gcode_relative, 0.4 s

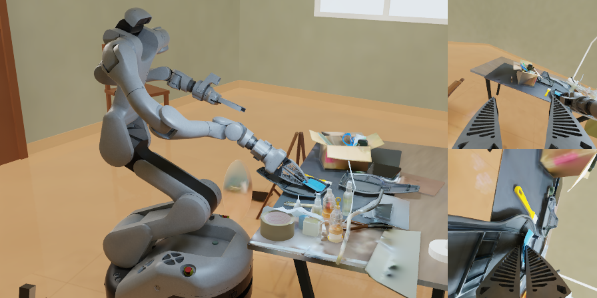R 567 -52 29, 85 -3 -53, 52 18 83, 8. L 217 261 209, 93 0 -35, 12 -95 29, 119. Base. Camera 837 -1864 824, -29 89 -34, 95 31 0

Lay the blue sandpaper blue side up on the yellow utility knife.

T1 G91 G1 X-10.8 Y-10.9 Z26.3 A0.4 B-2.2 C0.4 S0.0
